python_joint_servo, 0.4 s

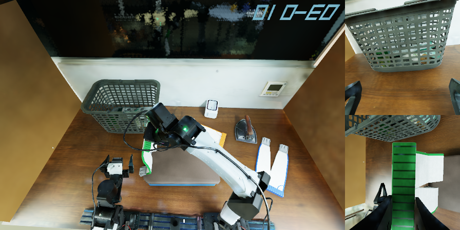R joints 51 95 112 -66 -1 61, 264 86 343, 40 53 -74, -2 -81 -59, 27. L joints -7 0 0 -3 -11 7, 244 254 179, 99 9 -6, 8 -99 -15, 106. Camera -63 -19 862, 65 2 -76, 1 -100 -2
right.servo_j([0.894, 1.660, 1.963, -1.149, -0.014, 1.069])
right.gripper.move(0.027)
left.servo_j([-0.115, 0.002, -0.002, -0.051, -0.196, 0.130])
left.gripper.move(0.106)

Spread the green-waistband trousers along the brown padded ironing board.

right.servo_j([0.950, 1.795, 2.295, -1.182, -0.035, 1.181])
right.gripper.move(0.000)
